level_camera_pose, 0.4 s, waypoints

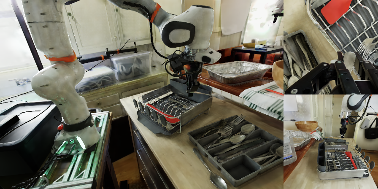R 195 296 592, -3 99 17, 4 -16 99, 20. Camera 507, -5 43 90, 99 11 0
R549574398497599517504484599020

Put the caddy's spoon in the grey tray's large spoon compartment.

R557591368509599506474497596000
